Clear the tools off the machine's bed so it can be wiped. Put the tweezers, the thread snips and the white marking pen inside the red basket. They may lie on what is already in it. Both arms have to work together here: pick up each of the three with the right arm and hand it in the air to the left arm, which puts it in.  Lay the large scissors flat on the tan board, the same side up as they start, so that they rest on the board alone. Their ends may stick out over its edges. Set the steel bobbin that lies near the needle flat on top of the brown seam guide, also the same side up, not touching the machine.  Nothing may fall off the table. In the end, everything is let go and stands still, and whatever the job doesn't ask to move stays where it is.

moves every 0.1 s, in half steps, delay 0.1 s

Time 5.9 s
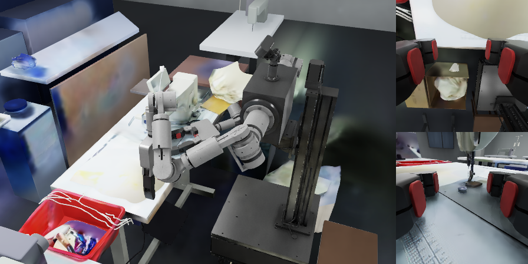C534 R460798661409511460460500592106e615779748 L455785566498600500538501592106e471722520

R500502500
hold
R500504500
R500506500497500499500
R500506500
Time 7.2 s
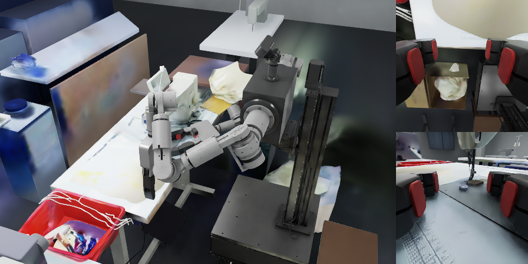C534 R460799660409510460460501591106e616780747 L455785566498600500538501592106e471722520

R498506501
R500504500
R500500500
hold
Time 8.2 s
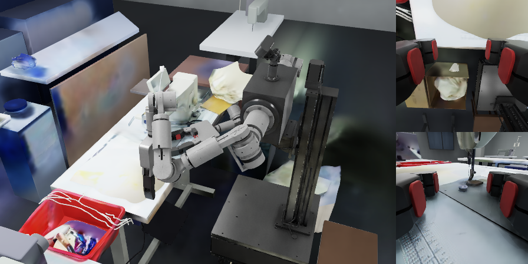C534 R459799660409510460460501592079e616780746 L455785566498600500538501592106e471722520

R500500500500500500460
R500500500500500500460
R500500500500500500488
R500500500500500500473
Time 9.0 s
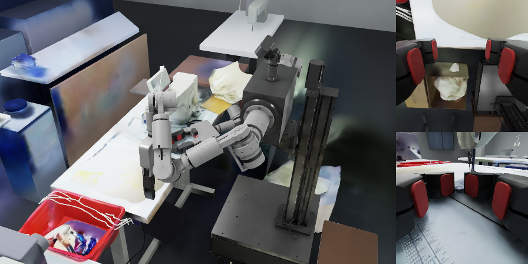C534 R459799660409510460460501592003e616780746 L455785566498600500538501592106e471722520

R500490500
R500480500
R500468500
R500456500
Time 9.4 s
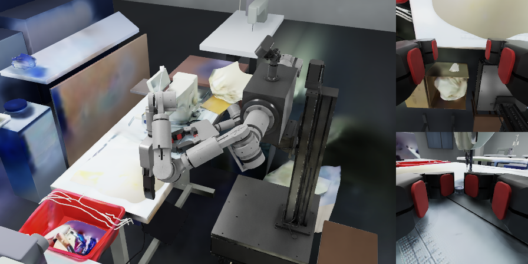C534 R459797661409510461461501592003e615779747 L455785566498600500538501592106e471722520

R500474500
R501496502
hold
hold
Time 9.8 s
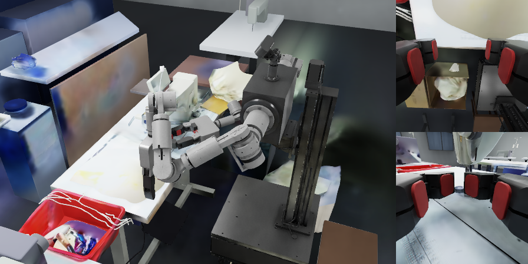C534 R459791661409509460460501592003e613778750 L455785566498600500538501592106e471722520

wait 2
R487504499501496502498e481494507
R453516501499490503498e442480527
R429524517499490503498e416466538
R437506525501492504498e430468530
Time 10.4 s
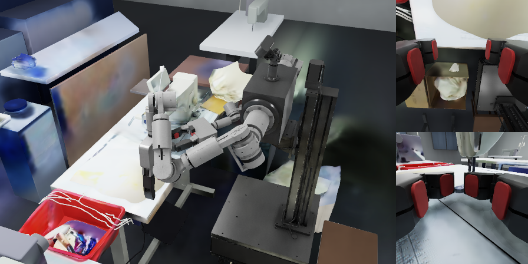C534 R456795659411510456456501590003e609777752 L455785566498600500538501592106e471722520

R475504512e469484514
R494496500
hold
hold
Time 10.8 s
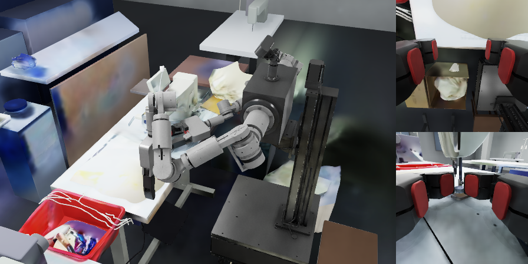C534 R447795664412508454454500589003e599772757 L455785566498600500538501592106e471722520

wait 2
R498506501
R497512503
R497508503
R498504501
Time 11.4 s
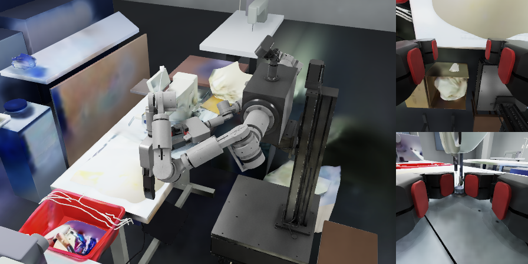C534 R447797664412508454453500588003e599773756 L455785566498600500538501592106e471722520

hold
hold
R503498501500502500540
R503496503498502501540
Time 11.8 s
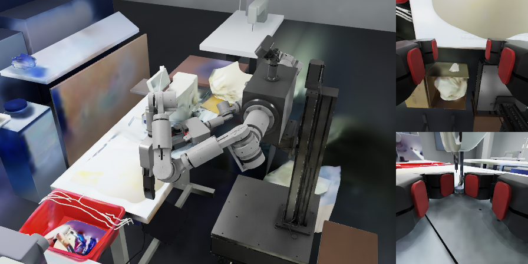C534 R447797664412508454453500588013e599773756 L455785566498600500538501592106e471722520

R505498502500500500540
R505496502500500500526
R503496503500500500515
R505498502
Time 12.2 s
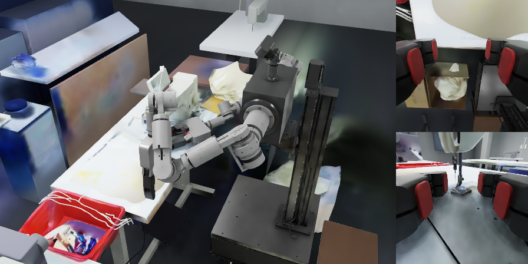C534 R448796665411508454454500589072e601773756 L455785566498600500538501592106e471722520

R511496506500500500505
R518494508
R516494509
R525484514499500498515
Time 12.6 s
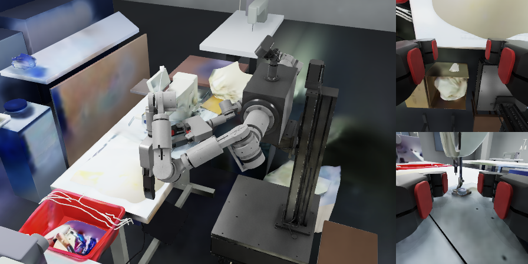C534 R450795666411508454454500589071e603773759 L455785566498600500538501592106e471722520

R535474518499500498520
R532474522500500500519
R526472516500500500515
R514484507
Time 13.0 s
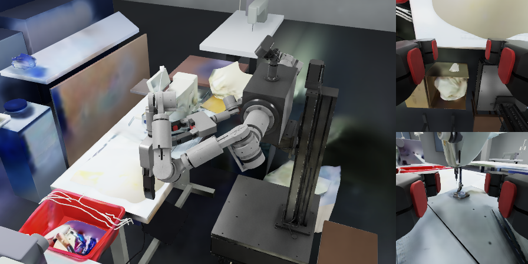C534 R457789669411508454454500589104e607771764 L455785566498600500538501592106e471722520

R503496503
hold
hold
hold
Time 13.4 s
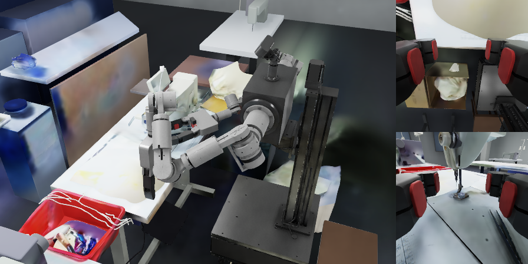C534 R458788670411508454454500589106e609770765 L455785566498600500538501592106e471722520

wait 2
R503500497e504504494
R513498484498500501500e512510487
R524494469494498502500e523518476
R537492457490498502500e534524467
R544484453488498503500e545528456
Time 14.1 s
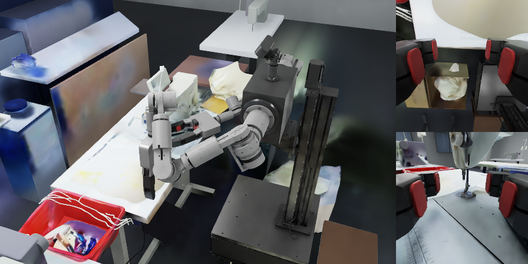C534 R462788665412507453453502588106e613773762 L455785566498600500538501592106e471722520

R546476454489500504500e555530448
R550468463484504504500e567530437
R546464480485510506500e580524430
R546466497487514505500e589518421
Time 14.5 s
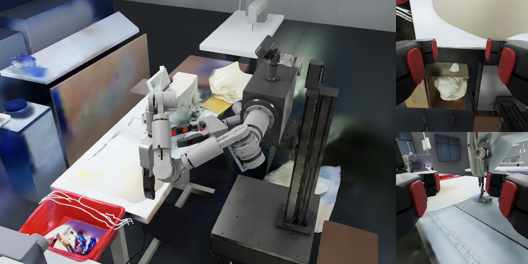C534 R472782657411499454455509589106e625778750 L455785566498600500538501592106e471722520

R540468521488518503500e593508420
R536472546491524504500e593496420
R535486568494530500500e595484419
R534498590497534497500e591474421
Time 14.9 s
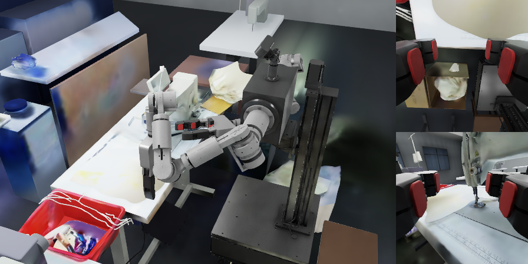C534 R480774663405492469468514594106e645779733 L455785566498600500538501592106e471722520

R538514606500534494500e589462421
R543526614503536490500e584454424
R551536617507536486500e575448429
R557544615509534484500e567444437
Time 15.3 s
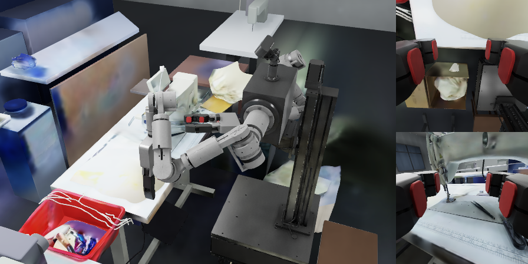C534 R486776683400496492491514599106e661773718 L455785566498600500538501592106e471722520

R557546606511530485500e556446446
R554542593511524485500e544452454
R549536575511520485500e534458465
R539528555509514490500e524468473
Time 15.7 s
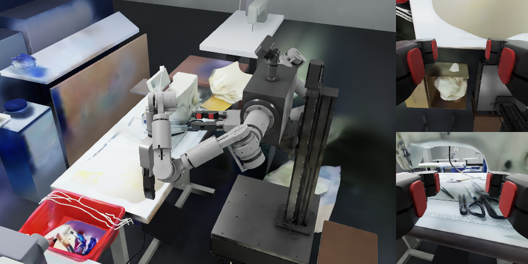C534 R498786706401508514514506599106e673762706 L455785566498600500538501592106e471722520

R523516532504508494500e513482484
R511508511e504492494
R503502501
hold
